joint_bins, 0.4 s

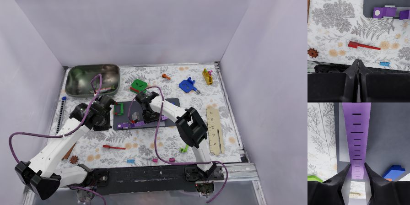R joints 41 122 95 -63 1 -61, 313 -74 43, 1 -2 -100, 98 21 0, 23. L joints -34 77 78 -76 -16 -35, 213 193 197, 35 9 -93, 7 -99 -7, 0. Camera -81 -27 966, 48 -3 -88, -4 -100 1

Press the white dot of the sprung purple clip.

128 129 127 128 129 128 0 139 145 125 137 140 83 0
